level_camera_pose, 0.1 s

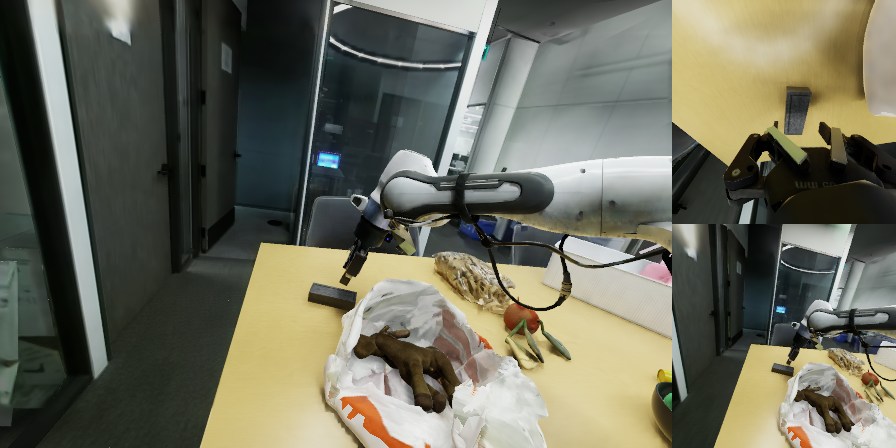R 82 356 625, -29 96 3, -13 -1 -99, 74. Camera 444, 5 33 94, 99 -16 0
R521589406471596503487499401074

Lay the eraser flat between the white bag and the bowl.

R518600406469595504485500401074
